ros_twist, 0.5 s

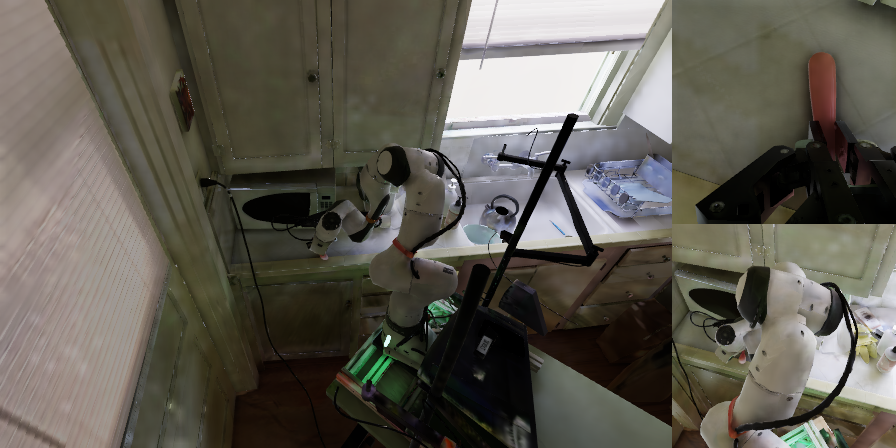R 516 -134 16, 44 -22 -87, -42 -91 2, 15. Camera -270 655 1197, 48 -55 -69, -76 -65 0

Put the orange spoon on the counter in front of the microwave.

twist: {linear: {x: 0.002, y: 0.000, z: 0.001}, angular: {x: 0.00, y: -0.01, z: -0.01}}
gripper: {position: 0.000}
